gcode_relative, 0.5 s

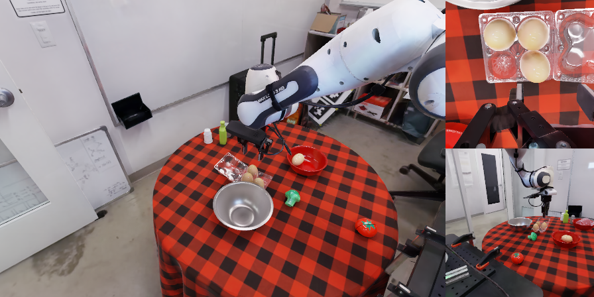R 735 -44 116, 3 1 -100, 99 17 3, 62. Camera 305 489 699, 58 -52 -63, -68 -73 -4

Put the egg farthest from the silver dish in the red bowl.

G91 G1 X3.1 Y1.7 Z-46.0 A-0.6 B1.3 C3.8 S61.6
